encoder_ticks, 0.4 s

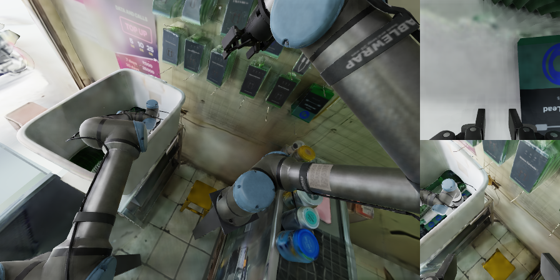R joints -72 -54 -110 -79 84 15, 370 -353 435, 48 3 -88, 2 -100 -2, 88. L joints -110 -183 -35 -53 89 296, 728 -106 -362, -1 0 -100, 69 -72 0, 28. Camera -59 -40 663, 49 -36 -80, -37 -91 19
1232,1435,795,1145,3005,2223,88,796,-35,1644,1444,3061,5414,28

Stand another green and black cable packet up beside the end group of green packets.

1232,1435,795,1145,3005,2223,88,794,-44,1666,1431,3061,5412,28
